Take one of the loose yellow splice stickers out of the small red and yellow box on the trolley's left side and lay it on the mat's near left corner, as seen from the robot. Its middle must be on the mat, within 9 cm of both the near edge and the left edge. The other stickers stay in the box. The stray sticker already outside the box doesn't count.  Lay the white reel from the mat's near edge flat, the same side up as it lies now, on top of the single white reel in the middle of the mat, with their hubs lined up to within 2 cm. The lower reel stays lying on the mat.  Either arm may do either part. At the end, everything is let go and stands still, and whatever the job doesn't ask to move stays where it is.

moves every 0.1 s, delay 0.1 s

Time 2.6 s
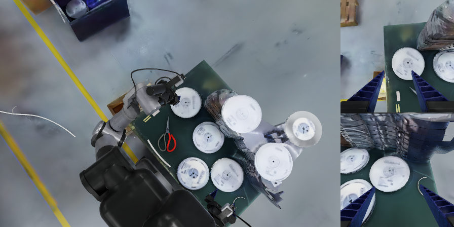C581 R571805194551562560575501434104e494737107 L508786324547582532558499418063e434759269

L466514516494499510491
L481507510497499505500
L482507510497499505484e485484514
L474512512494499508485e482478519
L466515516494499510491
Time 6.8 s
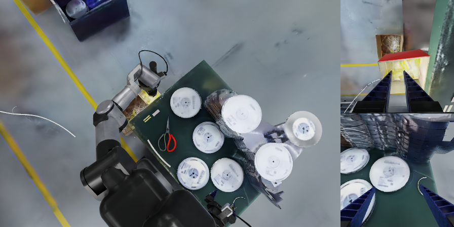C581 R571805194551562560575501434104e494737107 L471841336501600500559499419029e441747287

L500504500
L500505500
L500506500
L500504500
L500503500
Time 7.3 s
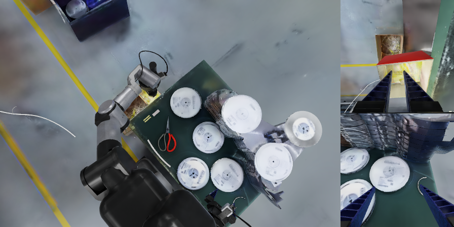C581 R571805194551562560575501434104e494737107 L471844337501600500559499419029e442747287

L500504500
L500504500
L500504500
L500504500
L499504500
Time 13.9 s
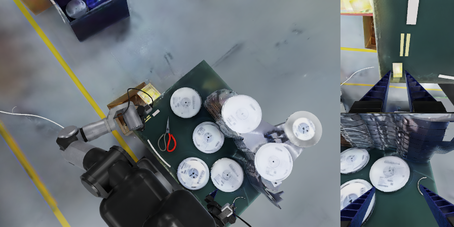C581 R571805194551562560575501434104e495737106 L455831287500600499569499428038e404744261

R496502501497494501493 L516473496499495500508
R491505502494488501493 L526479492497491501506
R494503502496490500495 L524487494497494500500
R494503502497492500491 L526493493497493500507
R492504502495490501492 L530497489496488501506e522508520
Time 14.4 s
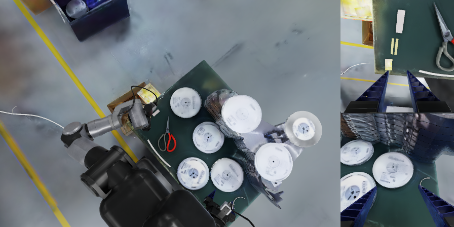C581 R568807195543566562583498444095e502736102 L464821285499600496577498436047e408746265

R491504502495489501495 L534497490496489500500e522504523
R492503503496489501491 L531498491496490501506
R491505502495489501492 L533498488496489501506
R493504503495490500500 L533498488496489501500e526506514
R492504503495490501491 L532499487496489501506e524502516
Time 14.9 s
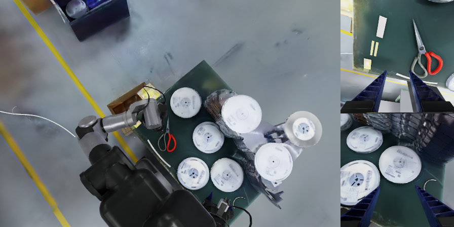C581 R564809195530572562592495461082e514735098 L480820278499599487589495455056e421752271

R491504502495489501492 L531500487496489501506
R492504502496489501495 L531500484495490500500
R491505502495489501491 L530501483495489501500e523504507
R491507501494488501492 L530502480495487501500e522502508
R491505501496489501500 L524502484497490501500
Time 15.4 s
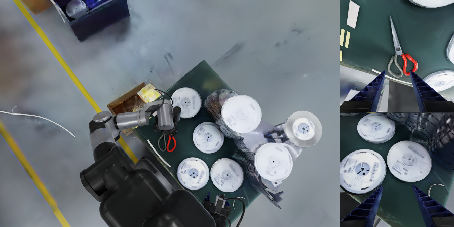C581 R559812196515579559598495482067e527735097 L498820270501598479598494479061e434755276

R490507500495490501500 L524503481496490501500
R486510500494489501500 L527504479495487501500e518504501
R488508502496490501500 L521503482496489501500e513499506
R487510500496490501500 L519504483497490501500
R484512499494489501500 L523505478496488501500
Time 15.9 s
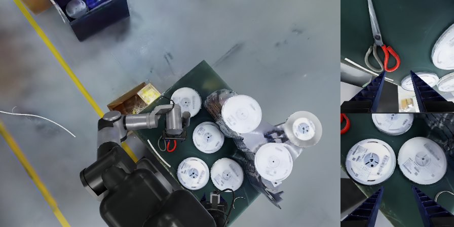C581 R553816196504584554600495501067e537736099 L509822261505596473600496501061e443757276

R485511499495490501500 L522505478495490501500
R487510501496491501500 L519505480496491501500e512501500
R487511499495491501500 L518505481497490501500e509499502
R488508500496492501500 L514504484497493501500
R491507500497494501500 L512504486497494500500
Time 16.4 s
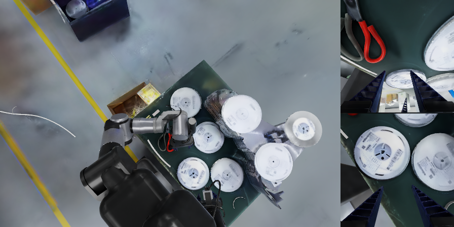C581 R547821196495588547599497517067e542739103 L519824251508594467598498518061e448759274

R493505500498496501500 L509503490499495500500
R494505500498496501500 L507503491499496500500
R493505500498496501500 L506502492498497500500e503499503
R494504500499497500500 L505502493498497501500e503498504
R495503499499497500500 L504502497
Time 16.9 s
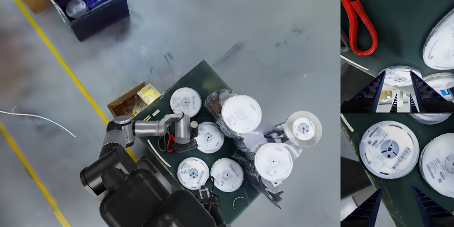C581 R543824196490590543597499525067e545741105 L523825246510593465596499527061e451760272

R496504499499497500500 L504502495500499500500
R496504500499497501500 L504501495500498500500
R496503500498498501500 L504501495499498500500
R496503500498498500500 L504501495499498500500
R497502500 L502501496
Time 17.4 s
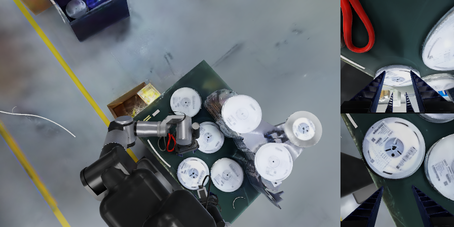C581 R541825196488591540596500529067e545742106 L525825245511593465595500530061e452760272

L501501498
Le499498504
Le499498504
hold
hold
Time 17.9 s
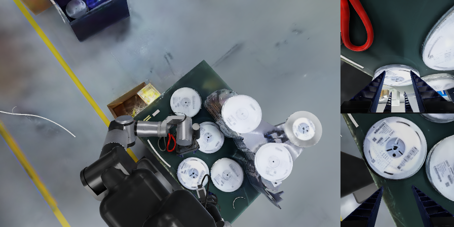C581 R541825195487591540595500530067e545743107 L525825244511593465595500530061e452760272

hold
R498504501 L499504497
R497507502 L498507496
R497510503 L497510495
R498512503 L498512495
R498510501 L498511496
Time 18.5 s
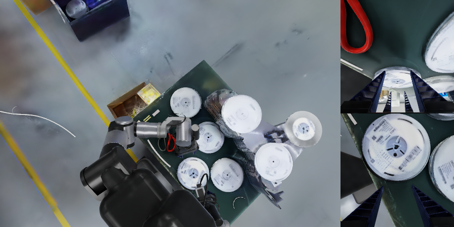C581 R540829196487591540595500530067e544745108 L525829243512593465595500530061e452761271

R499508501 L499509498
R498505504 L501506496
R498503507 L501503493
R497502509 L502502490
R497501509 L503501489
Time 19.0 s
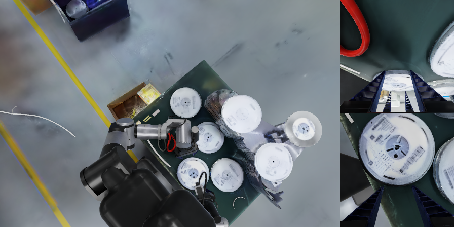C581 R539832198487591540595500530067e543747110 L525832241511593465595500530061e452761269

R497499508500500500484 L503499491499500500490
R498497507501500500484 L502498494499500500489
R497496508502500501475 L502497492499500499478
R497494510502500501481 L503495491499501499482
R496493511503500501487 L503494488498501499488
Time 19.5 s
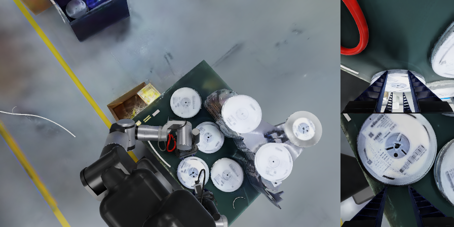C581 R539833198488592538595500530045e543749112 L525832240511594466595500531045e452762268

R494491513504500501500 L504493488
R494485513504500501500 L504488488498501498500
R494480513504500502500 L504483488497501498500
R495475513504500502500 L505478488497501498507
R495473513504500501507 L505475488497501498500
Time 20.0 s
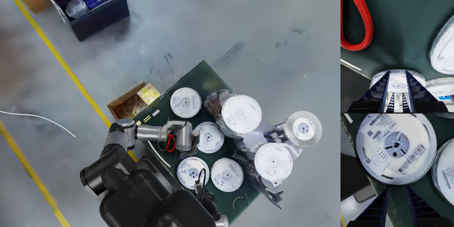C581 R539829198488592536595500530039e543748112 L525829240510594467595501531039e452761269

R496477514505500501500 L506480489497501498500
R496483514505499501500 L506486488497501498500
R495488513504500501500 L505490488497501498500
R494490513504500501500 L505493488497501498500
R494491513505500502500 L504494488497501498500
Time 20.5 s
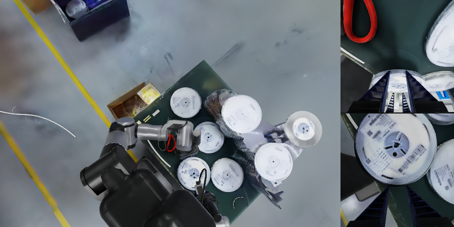C581 R540824198489593536596500530039e544747111 L525824240510594467595500531039e453761270

R494492513505499502500 L504495488497501498500
R494492513505499502500 L504495488497501498500
R494492513504500501500 L504495488497501498500
R494493513504500501500 L504495488497501498500
R494493513505500502500 L504495488497501498500
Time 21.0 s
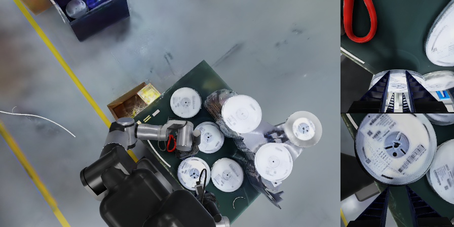C581 R540824198489593536595500530039e544747111 L525823240511594467595500531039e453761270

R494492514505500502500 L504495488497501498500
R494492513504500502500 L504495488497501498500
R494492513504500501500 L504495488497501498500
R494492513505500501500 L504495488497501498500
R494492513505499502500 L504495488497501499500
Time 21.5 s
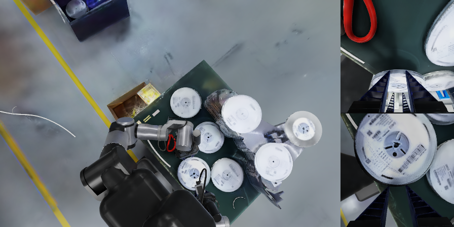C581 R540824198489593536596500530039e544748111 L525823240511594467595500531039e453761270

R494492514505499502500 L504495488497501499500
R495493513504500501500 L505495488497501498500
R495493513504500501500 L505495487497501498500
R494493513504500502500 L505495487497501498500
R494493513505500502500 L505495488497501498500
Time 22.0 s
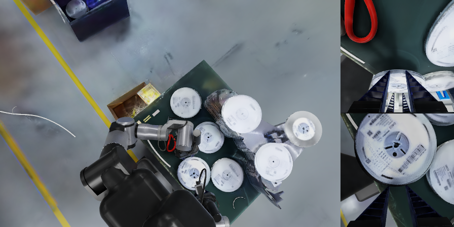C581 R540824198489593536595500530038e544748111 L525823240510594468595501532038e453761270

R494493512505500502500 L505495487497501498500
R494493512504500502500 L505495487497501498500
R494493512504500501500 L505495487497501498500
R494493512504500501500 L505495487497502498500
R494493512504500502500 L504495487497502498500
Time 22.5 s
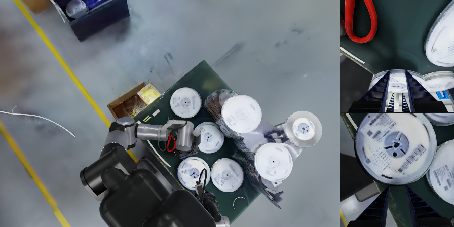C581 R540824198489592537595500530038e545748112 L525823240510594468595500532038e453761270

R499492523504498502500 L508495497496500498500
R505492534504496502500 L511495507496498498500
R510491543505495501500 L514494515497496498500
R511492544505494501500 L515494517497495498500
R508492539505495501500 L514495512497496498500
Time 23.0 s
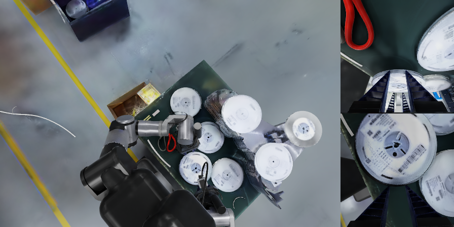C581 R545824208486592536593500536038e551752121 L528823250512594468593501537038e454759273

R508492538504496502500 L514495512498497498500
R509493542504495502500 L515495515497496498500
R508493539505496501500 L515495513497497497500
R507493539504496502500 L515496512497497497500
R508494542504495502500 L516497515497497498500
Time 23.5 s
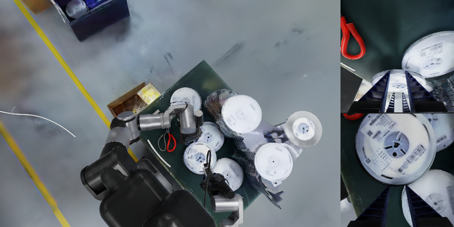C581 R551824221484592535591500542038e558755134 L532823261515594469590500543038e457757276

R507493539504496502500 L516496513498497498500
R506494538504497502500 L516497513498498498500
R507495542504497502500 L517498517497498498500
R505494538504497502500 L516497514497498498500
R503494534504497502500 L515497510498498498500
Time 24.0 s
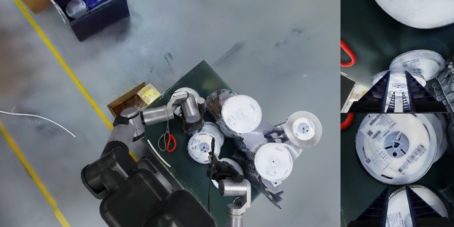C581 R559825235481592533588501547038e563756149 L536824274516594469588501548038e462754280

R502494532504498502500 L514498508498498498500
R501494530504498501500 L514497506498499498500
R499494526504498501500 L512497502497499498500
R498494522504498502500 L511497499497500498500
R496495520504499502500 L510497497498500498500
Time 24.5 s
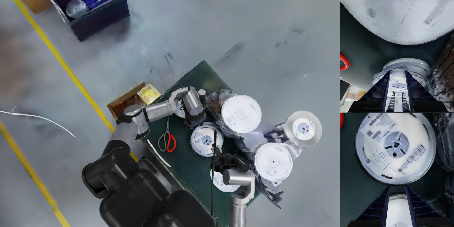C581 R563825244480592533586500550038e565755159 L539825282517594470586501552038e466751282

R496494519503499502500 L511497496498500497500
R495494518504499502500 L510497496498500497500
R495493517504499502500 L510496495498500498500
R495493516504499502500 L510496494498501498500
R495493517503499502500 L510496494498501498500
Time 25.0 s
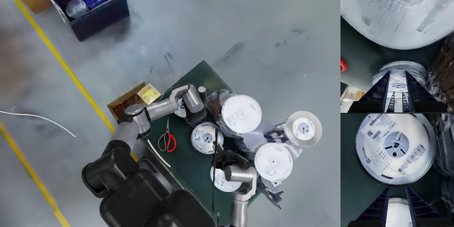C581 R564826247480592533586500552038e566754162 L540825285518594471585500553038e467750283

R494494517503499502500 L509497494497500498500
R494493515504499501500 L509496493497500498500
R493493512504500501500 L508496490498501498500
R492493511504500501500 L508496490498501498500
R492493511504499502500 L508496489498501498500
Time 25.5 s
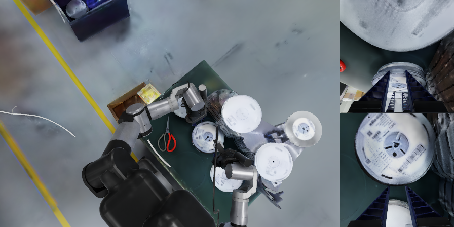C581 R565826249480592533586500552037e566753164 L541825286518594471585500553038e468749283

R492493512503499502500 L508496489498501498500
R492493511503500502500 L508496489498501498500
R491493511504499502500 L507497490498501498500
R491493511504499502500 L507497490498501498500
R492493512504499502500 L507497490498501498500
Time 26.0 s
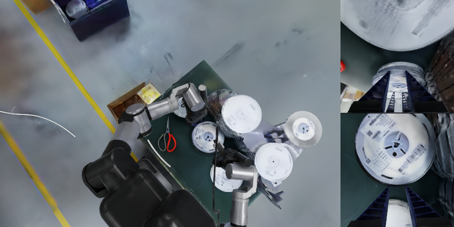C581 R565826248480592533585500552037e566753164 L541825286518594471584500554038e468749283

R492493512503500502500 L508496490498501498500
R492493511503500502500 L508496490498501498500
R491493511504499502500 L508496490498501498500
R491493511504499502500 L508496490498501498500
R492496511504499502500 L508500490498501498500
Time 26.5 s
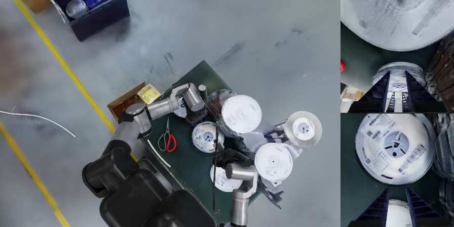C581 R565826248480592533586501552037e566753164 L541825286518594471584500554038e469750283

R492498512504499502500 L508504490498501498500
R491499511503500502500 L507504489498502498500
R490499511503500502500 L507503490498502498500
R493499507503500501500 L506501493498501498500
R496499504503499501500 L504500495
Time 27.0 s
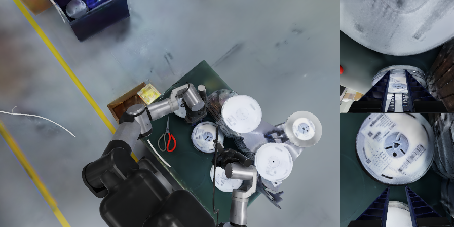C581 R565828249479592533586501552037e565754164 L541828286519594470585500553038e469750283

R499498500503499501514 L502499499498501499514
R501499497503500502507 L500499503498501499507
R502494497502500501514 L500494505499500499514
R503490497500501500510 L499490505500499500510
R499479495500500500516 L496479502500500499516
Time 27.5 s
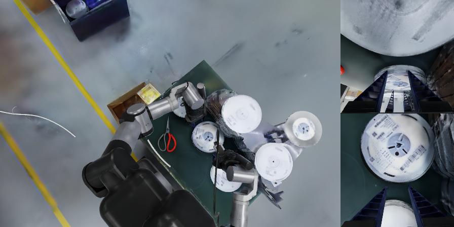C581 R565827247478591536585500553052e566754161 L541827287519593468585500552053e469749283

R496470492501500500511 L492470498500500499511
R492463486501500500526 L485464496501500500526
R488461479501500500521 L481462494501501499522
R486466478501500500529 L478467492501501499529
R484473478501500500519 L477473490500500500519
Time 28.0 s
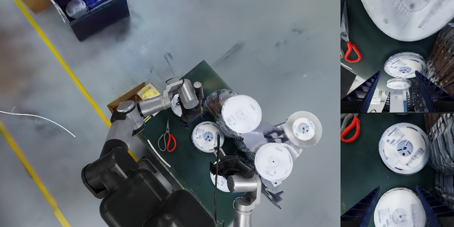C581 R562811240478591536585500552089e568752154 L534811285520593468585500553089e459748287

R489484485501500500510 L485485492500500500510
R495493493 L493494497e488493507
R498497496 L496497498e490490509
R498497496 L495497499
R497497496e505495496 L497497498
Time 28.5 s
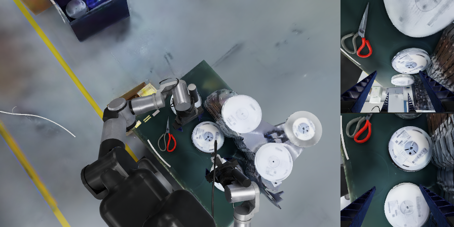C581 R558805234478591536585500552103e568751148 L528805282520593468585500553103e451747289

R498497497e506494497 L497498498
R499498499 L498499499
Le497495505
Le497494505
hold
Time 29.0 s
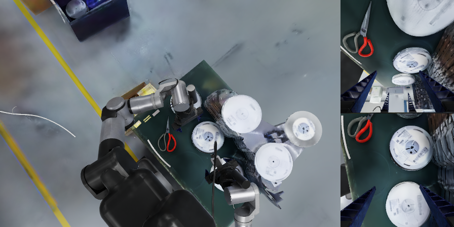C581 R557805233478591536585500552103e570750147 L527805281520593468585500553103e449746290

hold
hold
hold
hold
hold
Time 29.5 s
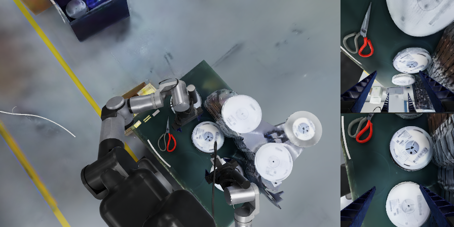C581 R557805233478591536585500552103e570750147 L527805281520593468585500553103e449745290

hold
hold
hold
hold
hold
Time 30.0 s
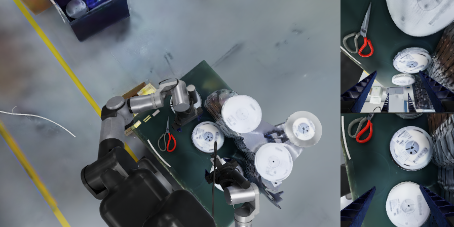C581 R557805233478591536585500552103e570750147 L527805281520593468585500553103e449745290

hold
hold
hold
hold
hold
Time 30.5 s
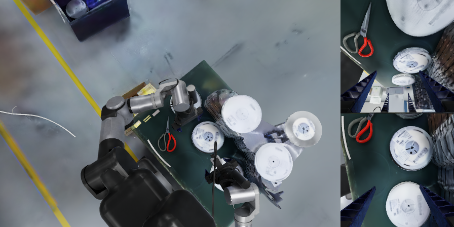C581 R557805233478591536585500552103e570750147 L527805281520593468585500553103e449745290

done
